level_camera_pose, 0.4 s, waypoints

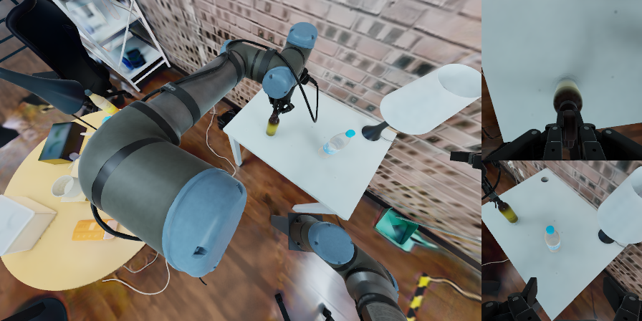R 514 328 124, -9 87 49, 99 0 17, 87. L 142 561 429, 0 100 1, 66 1 -75, 17. Camera 761, -4 95 32, 100 5 0
R629582281491587549599500517087 L536640357500600501566501425017

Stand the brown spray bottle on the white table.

L536643357500600501566501425040
